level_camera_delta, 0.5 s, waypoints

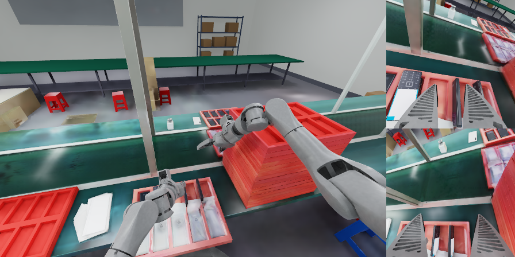R 93 541 618, -38 82 43, 93 31 21, 120. L -73 694 507, 8 70 71, 93 -30 20, 64. Base. Camera 806, 1 55 83, 100 -1 0

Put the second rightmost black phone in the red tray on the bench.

R500500500500500500499 L522545505499501499499 B500500500
